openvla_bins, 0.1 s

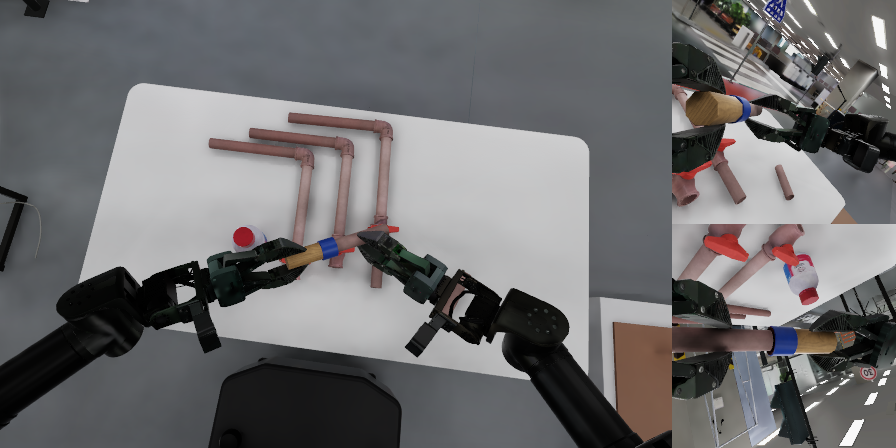R 50 28 780, -81 -53 25, 9 -53 -84, 25. L -63 59 750, 93 -27 26, 5 79 61, 32. Camera 964, 0 -21 -98

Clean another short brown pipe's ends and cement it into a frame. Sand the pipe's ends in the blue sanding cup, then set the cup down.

128 128 128 128 128 128 0 131 127 129 128 128 128 0
